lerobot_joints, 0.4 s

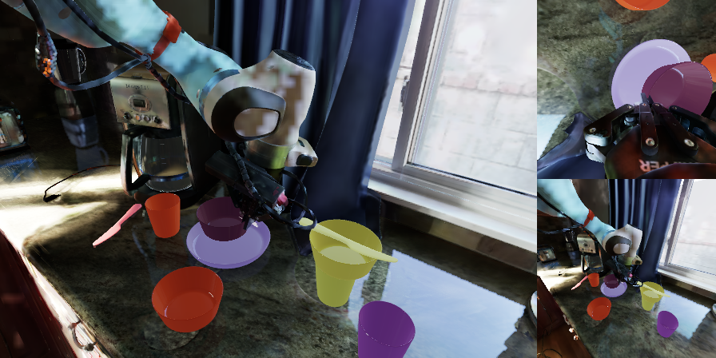R joints -4 19 -3 -110 19 124 -28, 600 -12 78, -5 26 -96, -16 95 27, 2. Camera 193 -407 481, 68 57 -47, 64 -76 1
{"j1.pos": -3.6, "j2.pos": 19.0, "j3.pos": -2.8, "j4.pos": -109.9, "j5.pos": 19.2, "j6.pos": 123.8, "j7.pos": -28.1, "grip.pos": 3}

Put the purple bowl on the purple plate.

{"j1.pos": -3.9, "j2.pos": 19.2, "j3.pos": -3.0, "j4.pos": -109.1, "j5.pos": 18.1, "j6.pos": 123.7, "j7.pos": -27.8, "grip.pos": 0}
